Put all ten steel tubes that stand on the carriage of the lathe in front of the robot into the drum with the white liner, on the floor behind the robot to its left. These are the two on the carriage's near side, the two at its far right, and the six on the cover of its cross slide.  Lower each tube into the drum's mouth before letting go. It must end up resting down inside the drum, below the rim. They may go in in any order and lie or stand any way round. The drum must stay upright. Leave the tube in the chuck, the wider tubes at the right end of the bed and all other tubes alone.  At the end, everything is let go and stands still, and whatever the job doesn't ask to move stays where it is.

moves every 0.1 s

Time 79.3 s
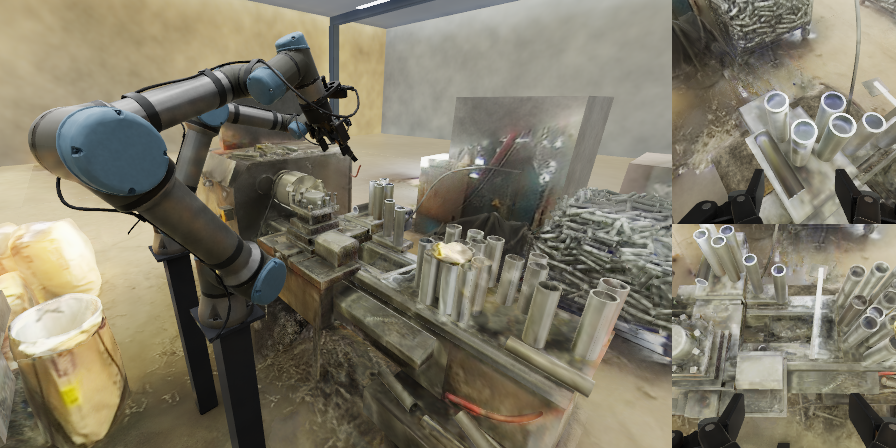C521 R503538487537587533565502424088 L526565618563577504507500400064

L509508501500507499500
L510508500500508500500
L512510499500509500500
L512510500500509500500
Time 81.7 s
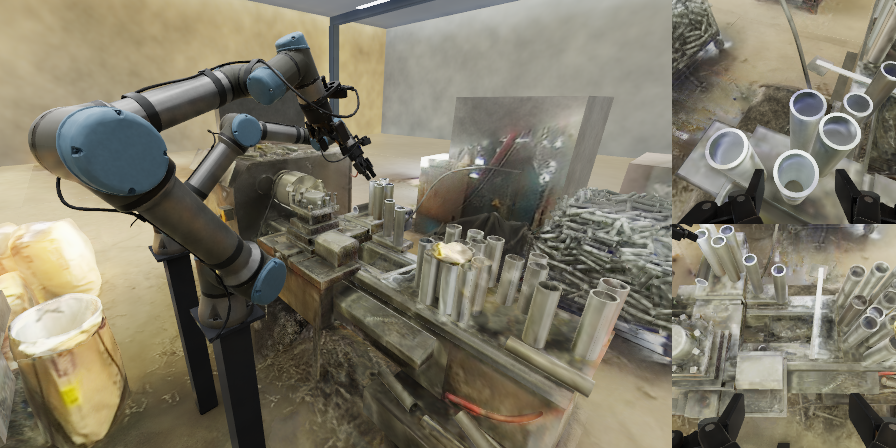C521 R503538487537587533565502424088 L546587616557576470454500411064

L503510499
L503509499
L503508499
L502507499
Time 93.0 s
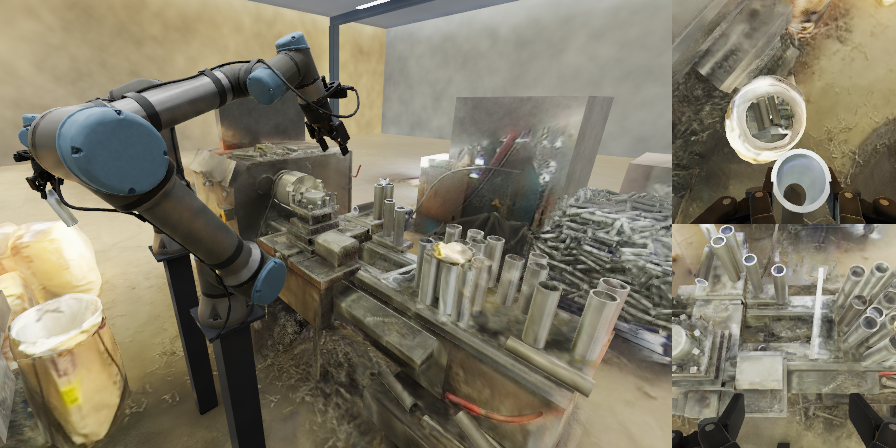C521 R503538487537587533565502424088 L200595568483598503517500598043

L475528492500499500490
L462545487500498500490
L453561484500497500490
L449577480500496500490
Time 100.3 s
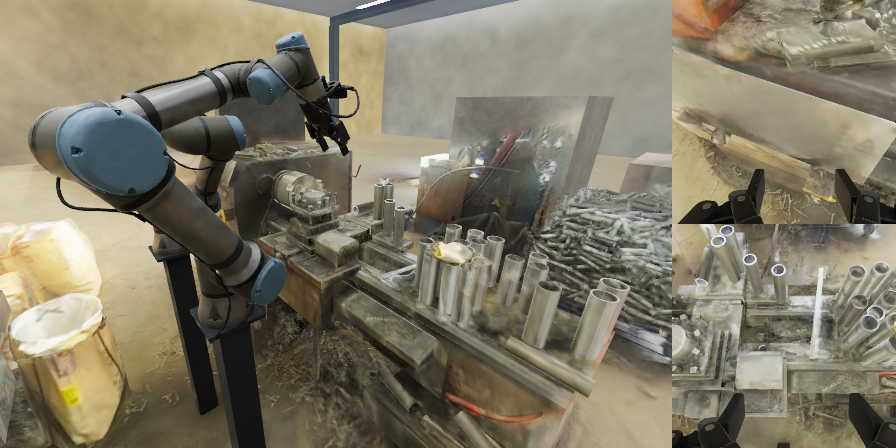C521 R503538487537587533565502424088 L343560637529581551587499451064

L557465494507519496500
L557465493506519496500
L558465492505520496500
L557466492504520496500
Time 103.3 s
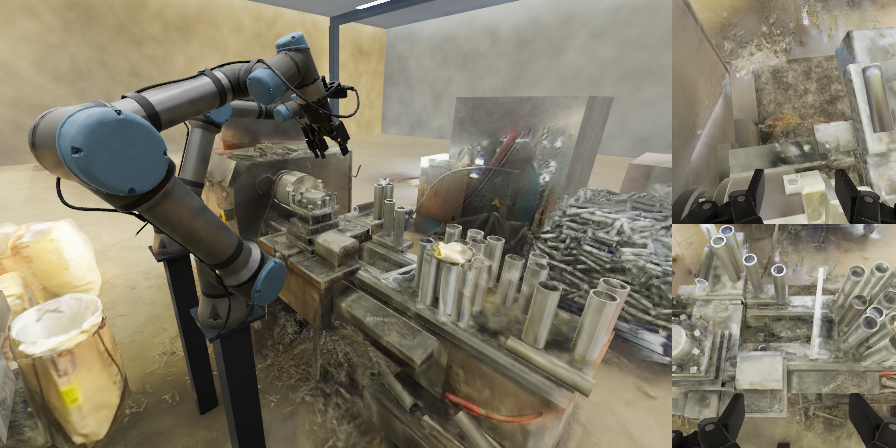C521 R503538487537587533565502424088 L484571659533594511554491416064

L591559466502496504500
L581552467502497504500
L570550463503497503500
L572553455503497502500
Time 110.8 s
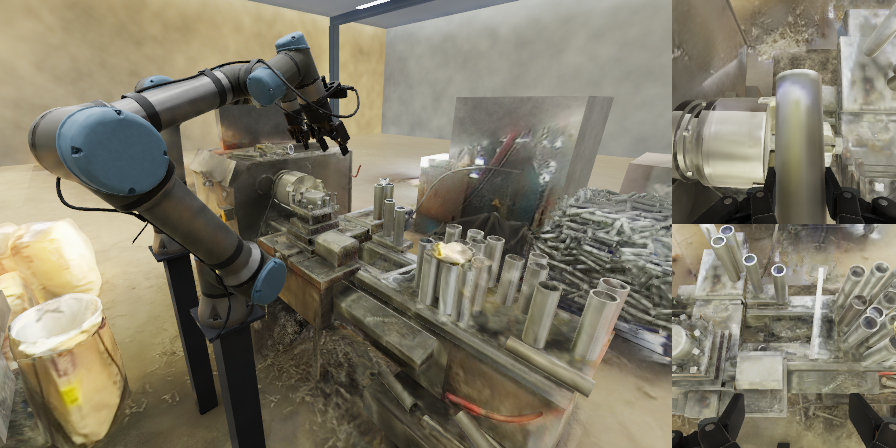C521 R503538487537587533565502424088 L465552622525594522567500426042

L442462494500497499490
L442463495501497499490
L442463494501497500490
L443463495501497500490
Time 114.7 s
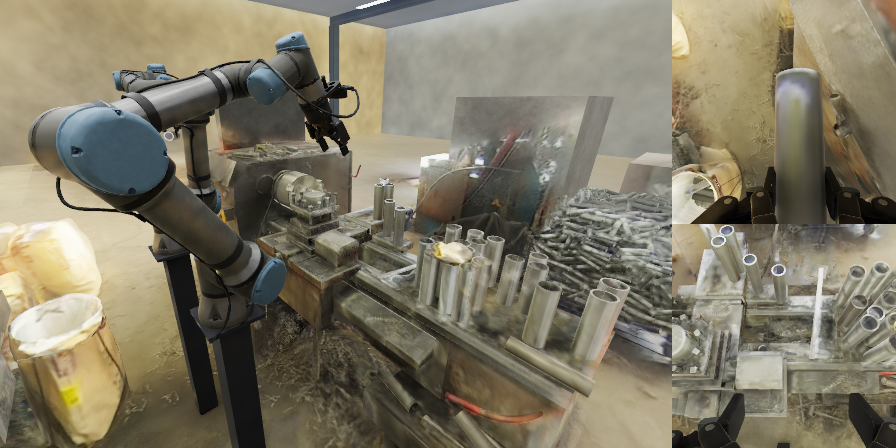C521 R503538487537587533565502424088 L289545659493597525595499531042

L408536476498478499490
L398542462498475499490
L410537464498477499490
L418536454498478498490
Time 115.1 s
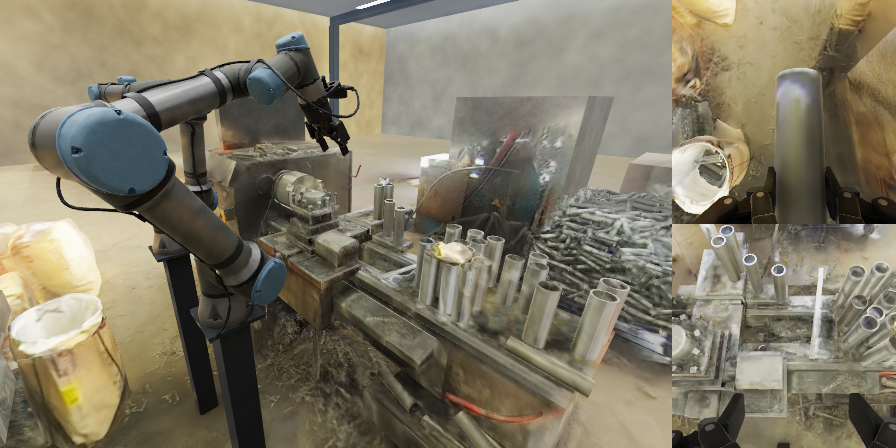C521 R503538487537587533565502424088 L258557649487597520584500554042

L414541439498476498490
L424536444498479499490
L435535440499480499490
L436538428499478498490
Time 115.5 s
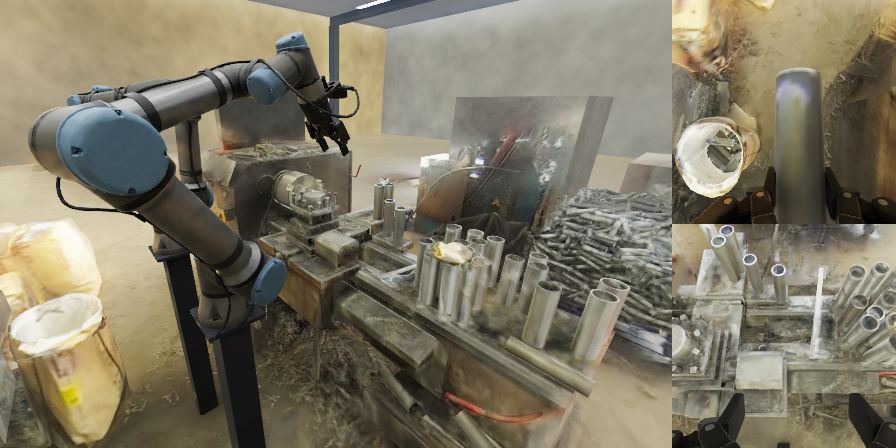C521 R503538487537587533565502424088 L229570627484598515565500576042

L419550397498470497490
L437546400498473497490
L451542405499475498490
L464537413499478498490
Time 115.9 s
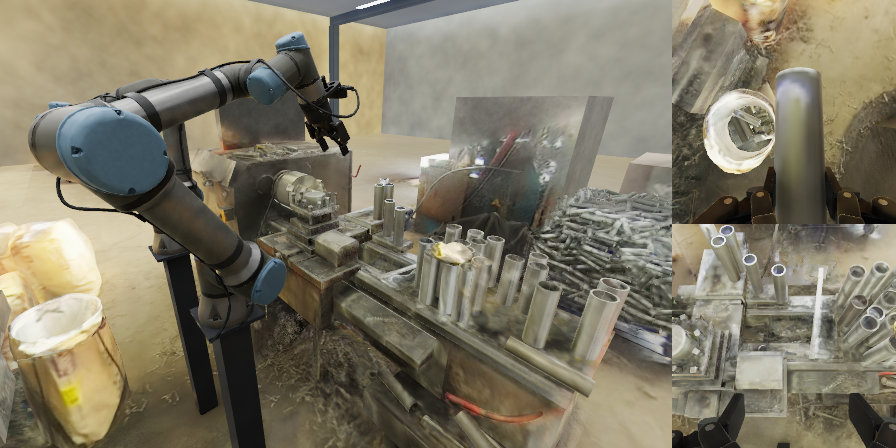C521 R503538487537587533565502424088 L206586591482598507536500593042

L474532424499482498490
L483526437499486498490
L490520453500489499490
L496513471500493499490
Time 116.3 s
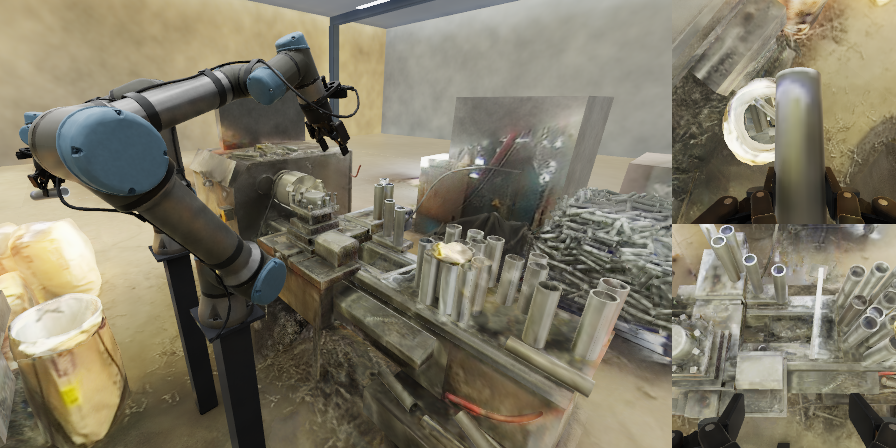C521 R503538487537587533565502424088 L199594570483598503519500598042

L499507488500497499490
L500504498
L501502500
hold
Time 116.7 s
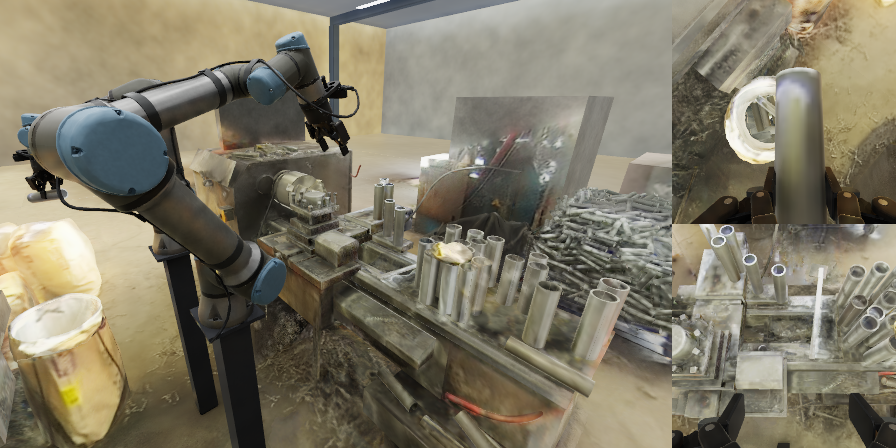C521 R503538487537587533565502424088 L199595568483599503517500598042

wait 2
L497506498
L488520494500499500490
L476542488500498499490
L468566482500496498490
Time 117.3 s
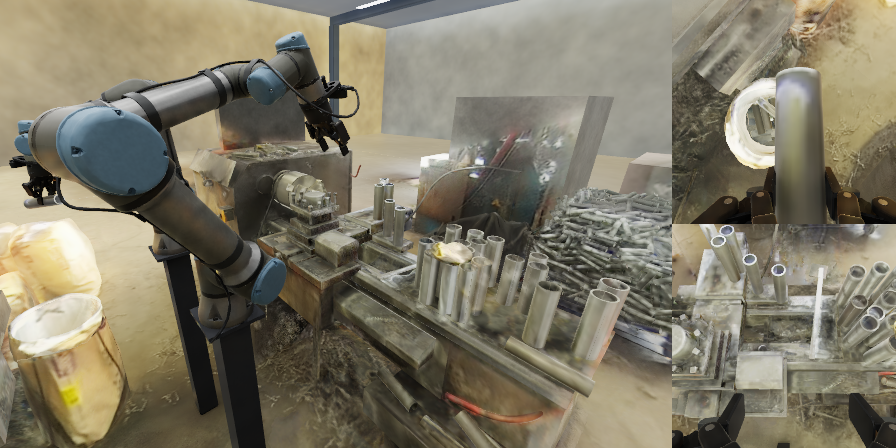C521 R503538487537587533565502424088 L194604565483599503516500599042

L465587476500496497490
L467603473500495497490
L474616471500495496490
L483625471499494496490
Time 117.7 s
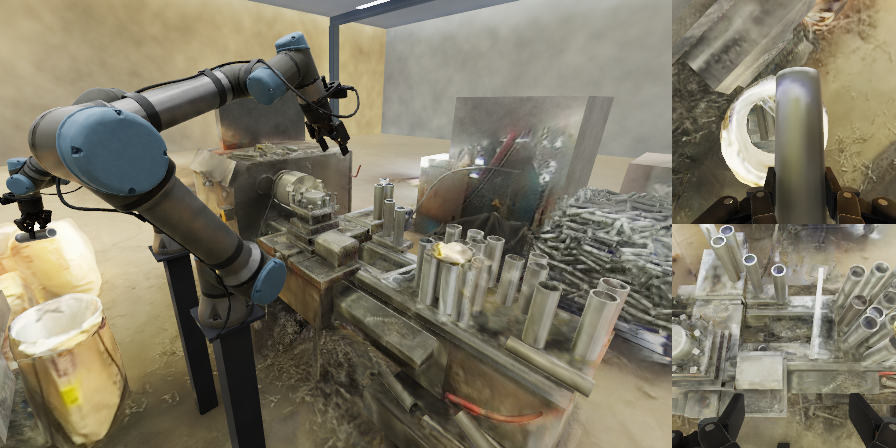C521 R503538487537587533565502424088 L182641556487599502510500600042

L495628471499494496490
L507625474500494496490
L518616478500495497490
L524603483500495497490
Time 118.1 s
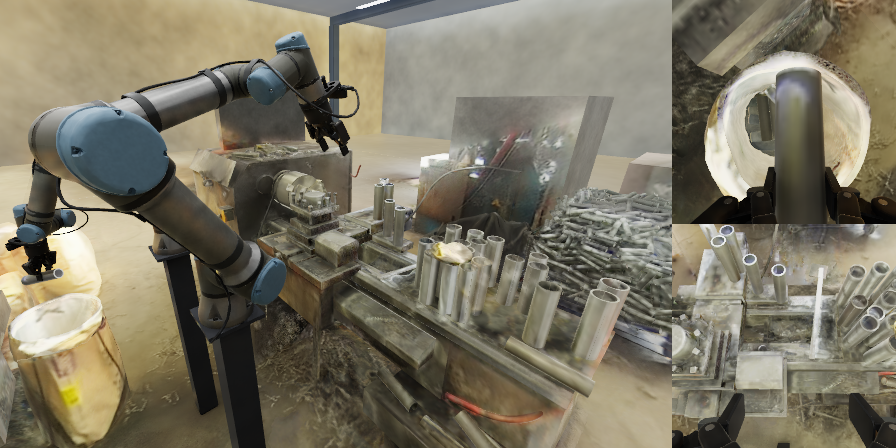C521 R503538487537587533565502424088 L184685547491600500503500600042

L527586487500496497490
L524565491500497497490
L517540495
L509518498
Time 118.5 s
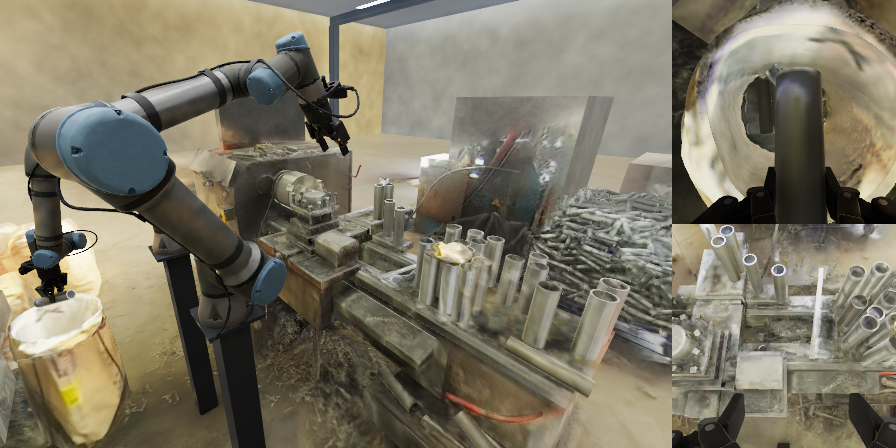C521 R503538487537587533565502424088 L191707544493600500500500600042

L504505499
L502501500
L502501500
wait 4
L498510500
L492536498
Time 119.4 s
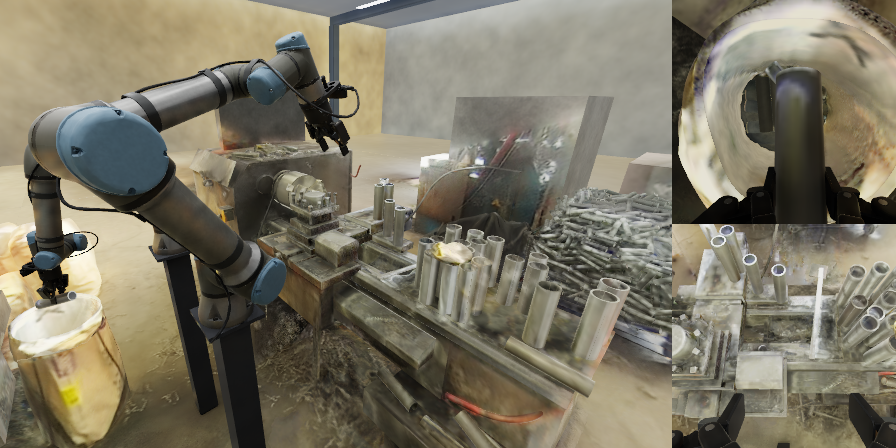C521 R503538487537587533565502424088 L191710544494600500500500600042

L486569497
L487596498
L495605501
L502596503
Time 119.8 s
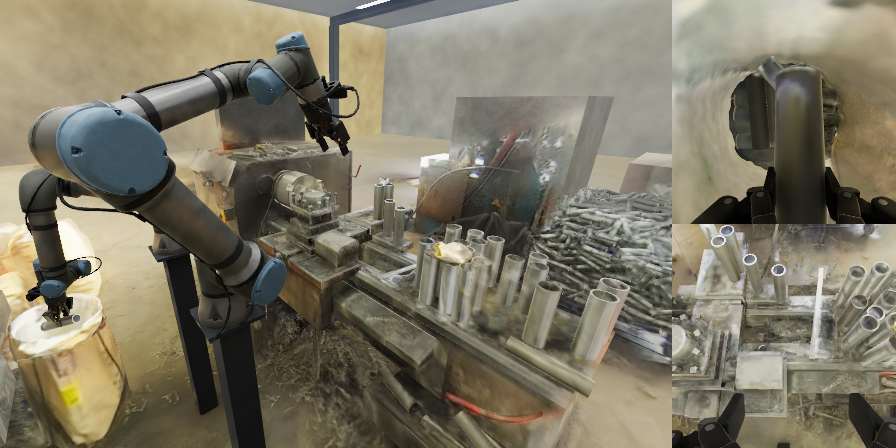C521 R503538487537587533565502424088 L188743543494600500500500600042

L506566503
L503530502
L500506501
L498499500
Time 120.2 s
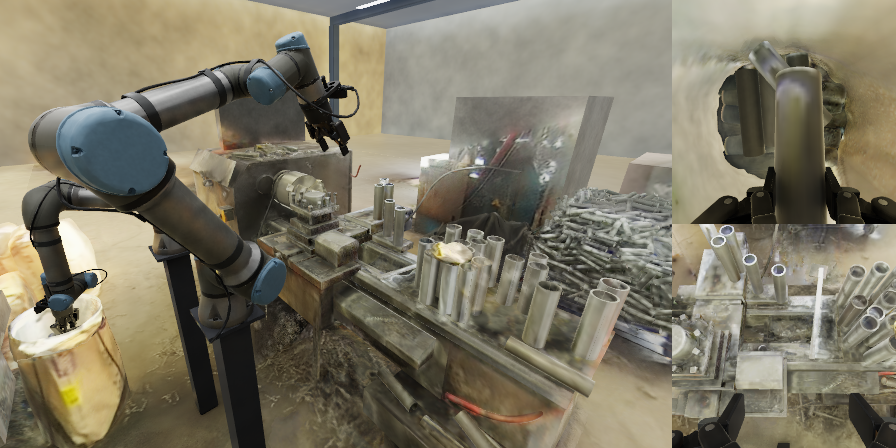C521 R503538487537587533565502424088 L189755544494600500500500600042

L498499500
L498499500
L498499500
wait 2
L499498500500500501522
L499497500500500500522
L500484500500500500522
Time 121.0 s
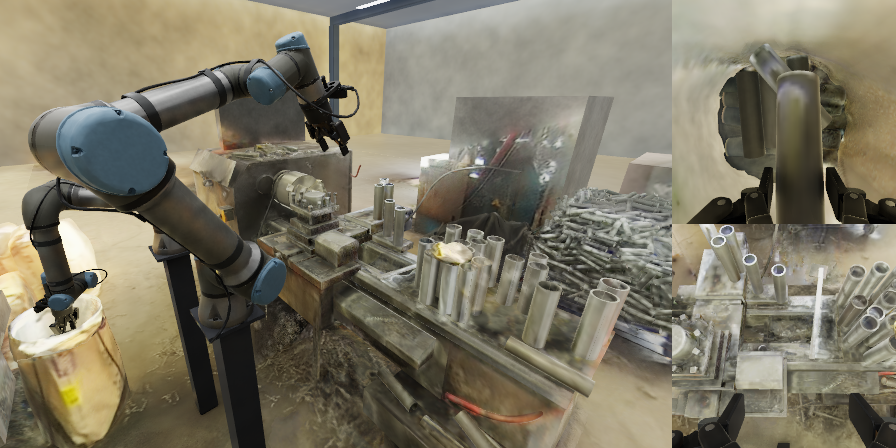C521 R503538487537587533565502424088 L189754544493600500500500600055

L500473500501500500515
L501455500
L500446500
L501436500
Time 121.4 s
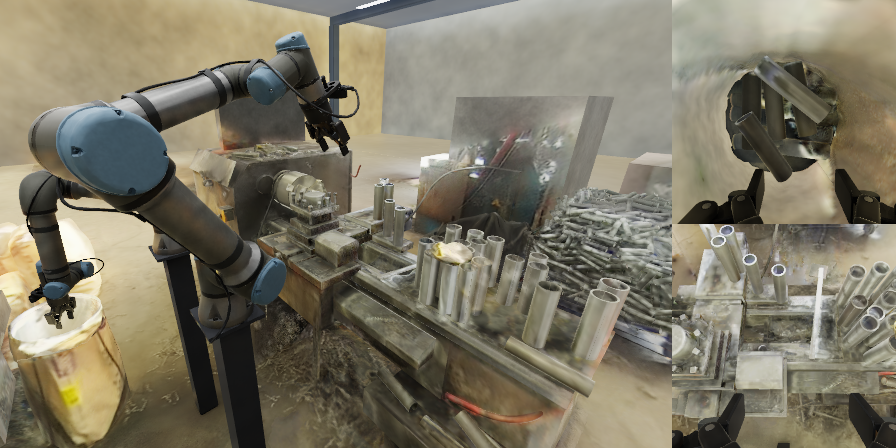C521 R503538487537587533565502424088 L189738544493600500500500600064

L501434500
L502433502500502499500
L502433503500505499500
L505435509500508500500
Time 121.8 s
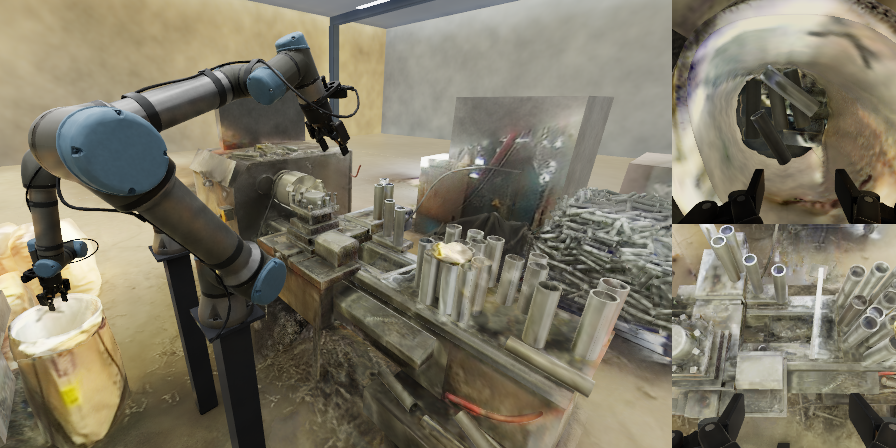C521 R503538487537587533565502424088 L189713544493600500503500600064

L507436513500509500500
L510438520500509500500
L512438522500509500500
L516440527500510500500
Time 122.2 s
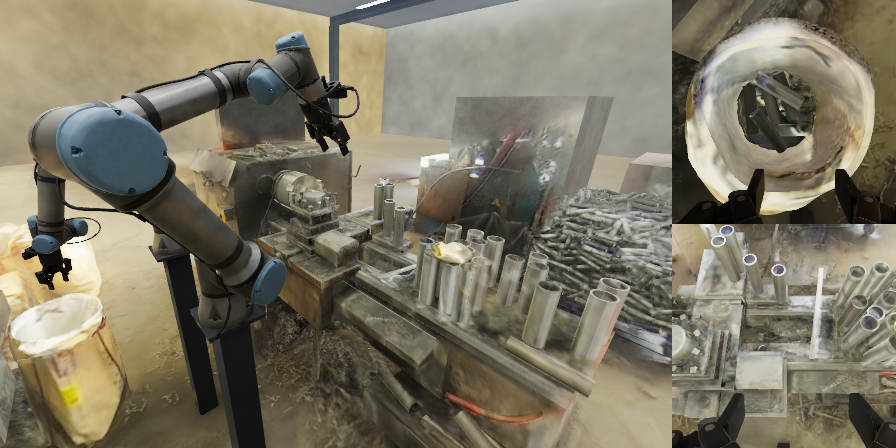C521 R503538487537587533565502424088 L193690551493600501515500599064

L517442529500510500500
L519445532500510499500
L520446533500510500500
L523448535500510500500
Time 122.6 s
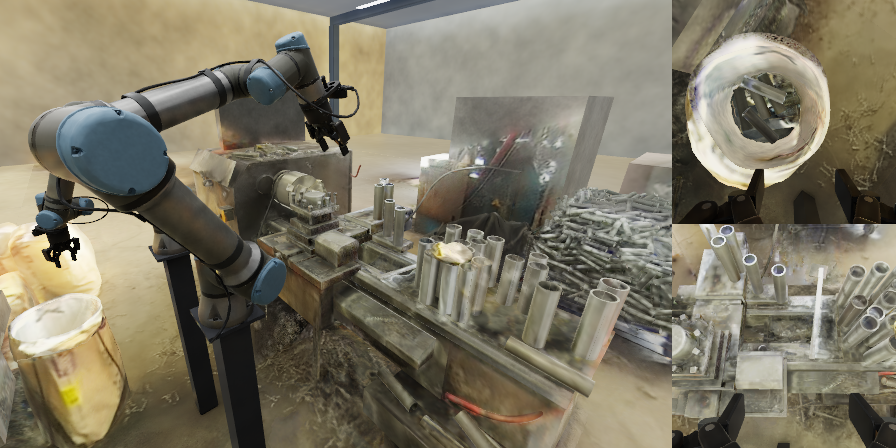C521 R503538487537587533565502424088 L199670563493600502527500596064

L525449536500510500500
L527451537500510499500
L529452537500511499500
L531454537500511500500
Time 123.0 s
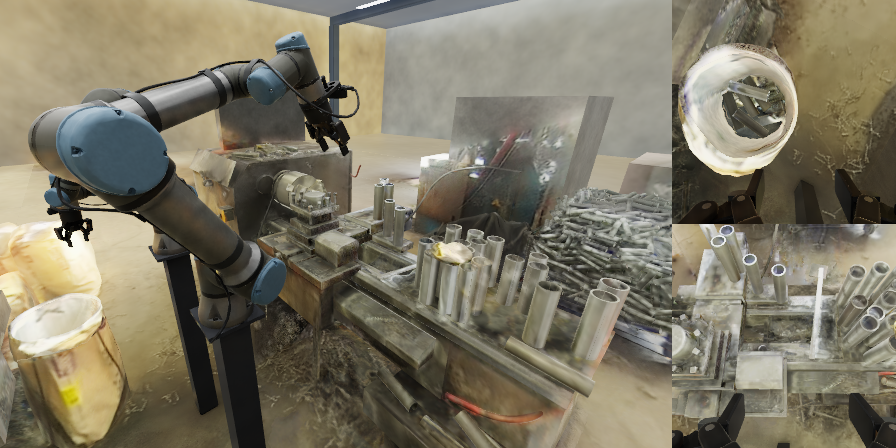C521 R503538487537587533565502424088 L209651576494600503540500592064

L532455537500511500500
L534456537500511500500
L535457537500511499500
L538458537500512499500
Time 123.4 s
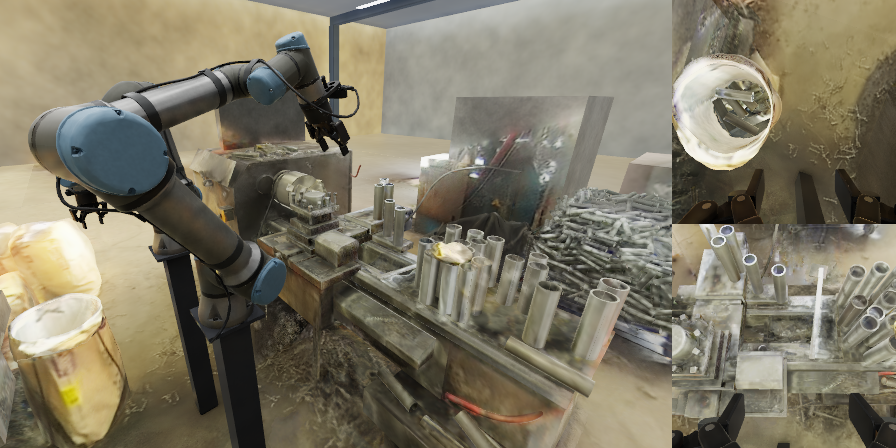C521 R503538487537587533565502424088 L221635590494600503552500585064

L539459536500512500500
L540459535500512500500
L541461534500511500500
L543461533500512500500
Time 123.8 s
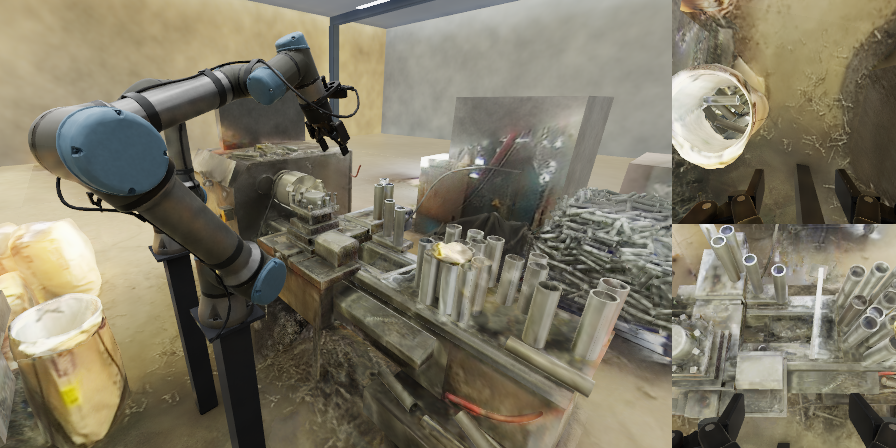C521 R503538487537587533565502424088 L234622601495600504563500578064

L543461532501512500500
L545461531501513500500
L545461530502512501500
L547462528502513502500
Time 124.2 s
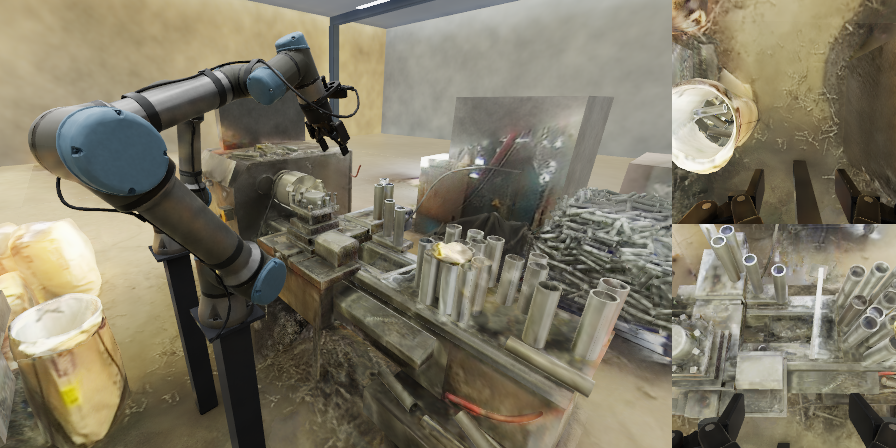C521 R503538487537587533565502424088 L252606614494600507576500566064

L548462527503512502500
L550462525503513502500
L550462524504513502500
L551463522504514503500
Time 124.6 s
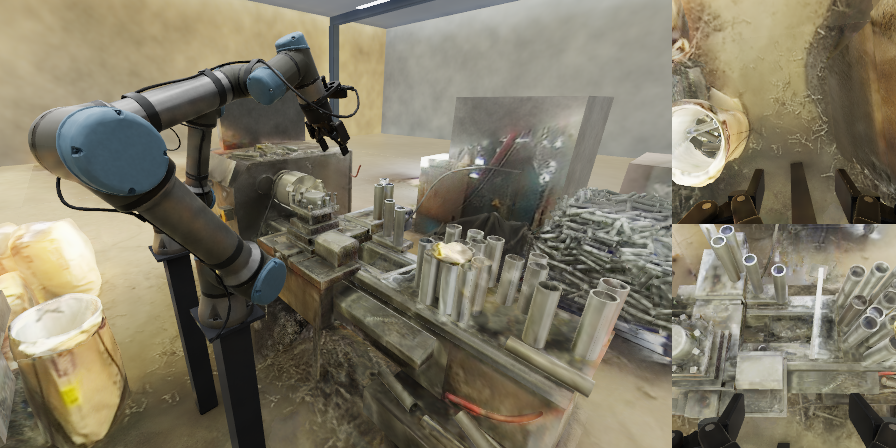C521 R503538487537587533565502424088 L270592623493599512585500552064

L552464521505513503500
L553464519505513503500
L553463517505513502500
L554464515505514502500
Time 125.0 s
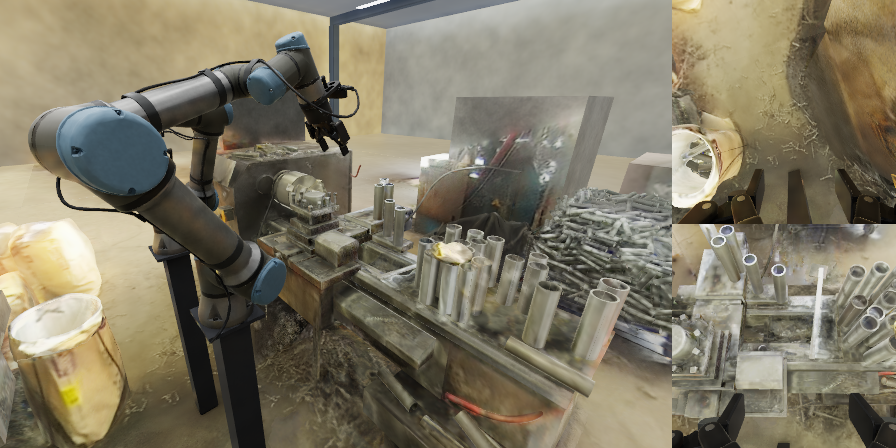C521 R503538487537587533565502424088 L289578630492598519593500537064

L555464514506514502500
L556464513506514502500
L556464511506514501500
L556465510506515501500
